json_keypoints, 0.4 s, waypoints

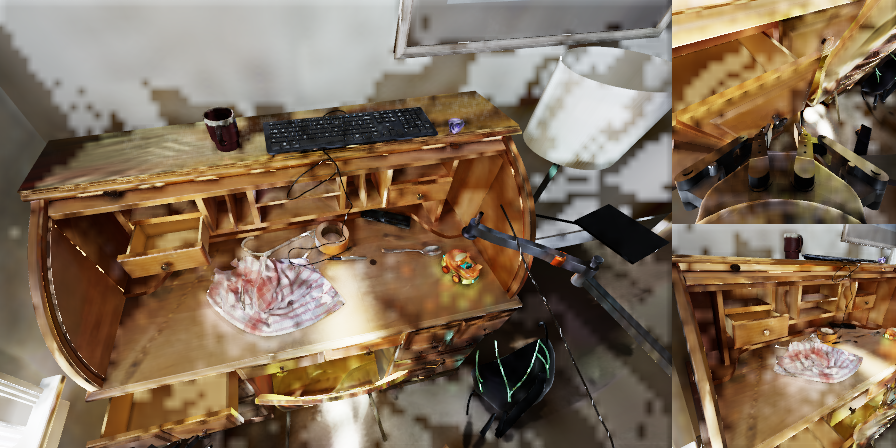R 367 312 70, 57 -38 -73, -56 -83 0, 36. Camera 177 -14 1054, 66 -14 -74, -22 -98 -1
{"arm": {"points": [299.2, 357.4, 157.8, 382.7, 335.0, 70.0, 351.5, 288.7, 69.9]}}

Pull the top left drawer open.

{"arm": {"points": [277.5, 354.3, 162.1, 358.5, 333.4, 71.6, 327.4, 287.2, 71.6]}}
